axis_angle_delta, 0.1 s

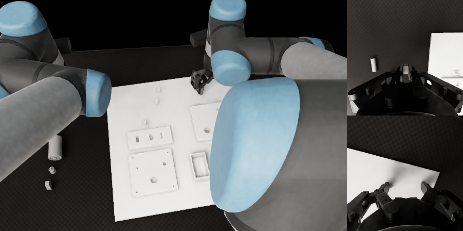R 681 -129 16, 0 0 -100, 40 -92 0, 78. L 578 257 85, 0 0 -100, 15 -99 0, 12. Camera 153 -8 760, 50 0 -87, -1 -100 0

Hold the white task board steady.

right position: 0.0 0.0 -0.2; gripper: 7.8
left position: 0.0 0.0 0.0; rotation: 0.15 -0.05 0.99 0.1; gripper: 0.0
